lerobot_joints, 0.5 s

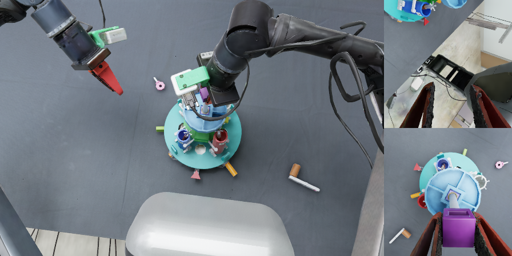R joints 59 169 -89 24 -81 -33, 421 15 347, -10 23 -97, 91 41 0, 24. L joints -52 138 -98 -54 93 -15, 404 209 364, -48 -58 -66, -29 -60 74, 31. Camera 159 23 1027, 26 3 -96, 10 -99 0
{"right_j1.pos": 59.4, "right_j2.pos": 169.0, "right_j3.pos": -88.6, "right_j4.pos": 24.3, "right_j5.pos": -80.7, "right_j6.pos": -33.1, "right_grip.pos": 29, "left_j1.pos": -51.8, "left_j2.pos": 138.3, "left_j3.pos": -97.9, "left_j4.pos": -54.5, "left_j5.pos": 93.4, "left_j6.pos": -15.3, "left_grip.pos": 38}

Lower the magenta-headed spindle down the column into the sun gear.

{"right_j1.pos": 55.6, "right_j2.pos": 168.5, "right_j3.pos": -86.5, "right_j4.pos": 20.5, "right_j5.pos": -79.6, "right_j6.pos": -32.0, "right_grip.pos": 12, "left_j1.pos": -51.8, "left_j2.pos": 138.3, "left_j3.pos": -97.9, "left_j4.pos": -54.5, "left_j5.pos": 93.4, "left_j6.pos": -15.3, "left_grip.pos": 39}
